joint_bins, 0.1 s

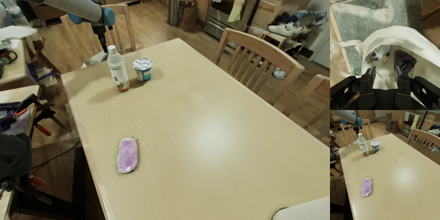R joints -139 -33 67 -124 -90 52, 502 612 -32, 0 0 -100, -20 -98 0, 36. Camera 355 -431 530, 31 55 -78, 87 -50 0

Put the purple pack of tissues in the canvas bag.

128 127 128 129 128 128 122
